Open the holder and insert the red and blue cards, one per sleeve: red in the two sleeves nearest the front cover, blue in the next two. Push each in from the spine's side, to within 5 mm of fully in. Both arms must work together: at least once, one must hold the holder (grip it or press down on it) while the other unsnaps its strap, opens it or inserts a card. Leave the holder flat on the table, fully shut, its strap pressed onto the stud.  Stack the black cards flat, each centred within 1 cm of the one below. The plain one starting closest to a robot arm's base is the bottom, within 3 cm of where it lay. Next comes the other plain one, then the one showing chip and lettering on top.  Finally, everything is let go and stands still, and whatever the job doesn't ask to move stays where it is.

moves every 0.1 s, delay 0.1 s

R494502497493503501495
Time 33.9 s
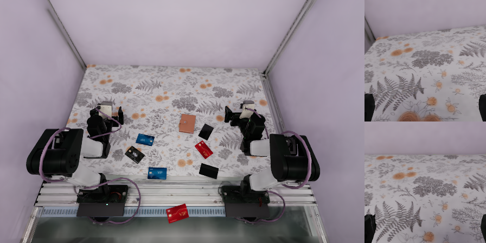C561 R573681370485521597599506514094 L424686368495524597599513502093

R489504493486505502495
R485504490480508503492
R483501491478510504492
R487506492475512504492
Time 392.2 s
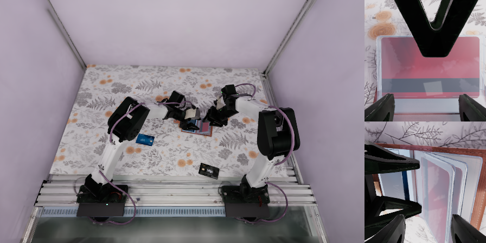C561 R540701360450586510584551482042 L529711358585549483480499402058

hold
hold
hold
hold
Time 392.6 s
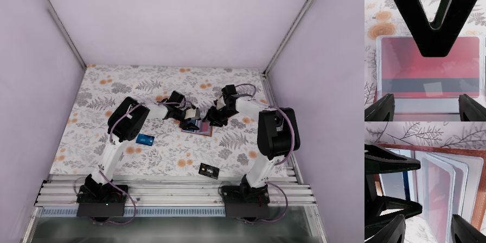C561 R540701360449586510584552483042 L529711358585549483480499402058

hold
R500501500
R500503500
R500505500
R500506500
R500505500
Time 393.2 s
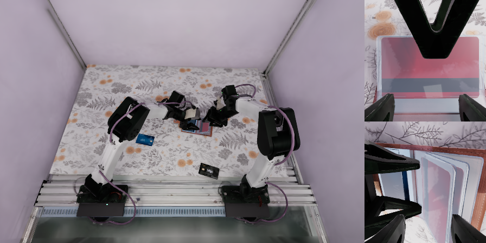C561 R540701360449585511584552483042 L529711358585549482480499402058

R500504501
R498504501
R496504501
R494505501
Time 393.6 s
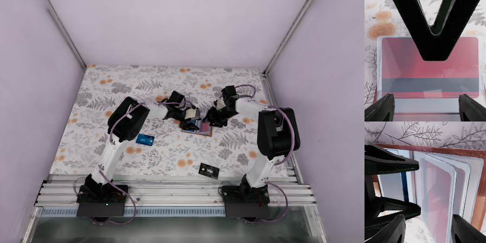C561 R540702360449585511584552483042 L529711358585549482480499402058

R493505501
R492505501
R489504501
R487503501
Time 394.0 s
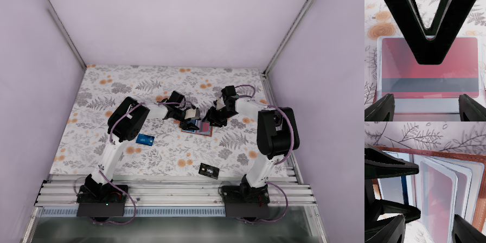C561 R540702361449585512584552483042 L529711358585549482480499402058

R486502501
R489501502
R492500503
R494500504
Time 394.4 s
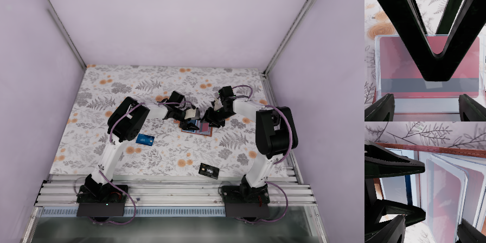C561 R537703360449585511583552483042 L529711358585549482480499402058

R495500504
R496500504
R497498505
R499497505
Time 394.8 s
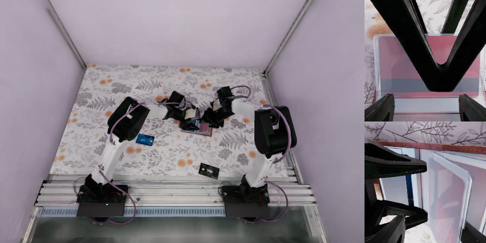C561 R536704360449585510583552482042 L529711358585549482480499402058

R501498504
R502500502
hold
hold
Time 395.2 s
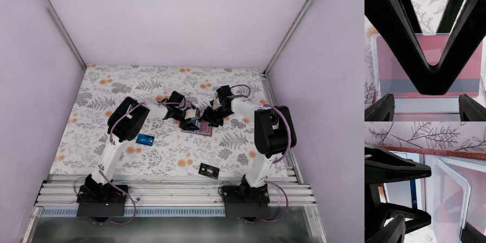C561 R536703361449585511583552482042 L529711358585549482480499402058

hold
hold
L499496501
L498492501
L498488501
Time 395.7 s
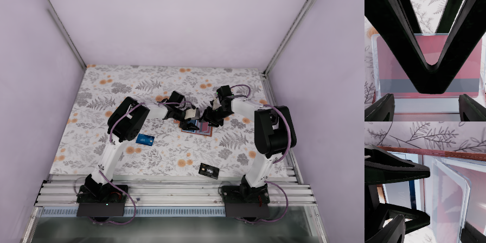C561 R536703361449586511584552482042 L529711358585549482480499402058

L497484501
L499485501
L500485503
L502486505502500498500
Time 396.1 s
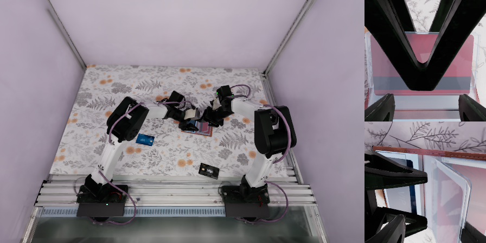C561 R536703361449586511584552482042 L528710356584551480480496402058

L503486506503500497500
L503486506503500497500
L503486506503500497500
L503486506503500497500
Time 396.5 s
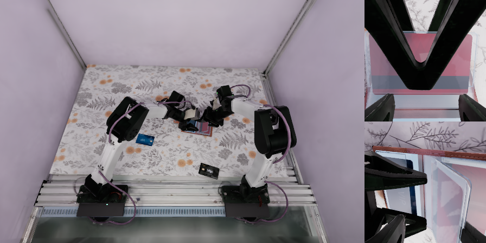C561 R536703361449586511584552482042 L528710356584551480480495402058

L503486506503500497500
L503487506504500497500
L504487507504500497500
L504488507504500497500
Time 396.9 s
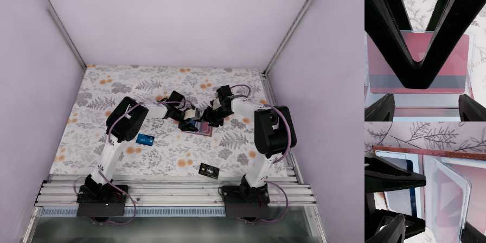C561 R536703361449586511584552482042 L528710355583551480480494402058

L504488507504500497500
L504489507504500497500
L504489507504500497500
L504489507504500496500
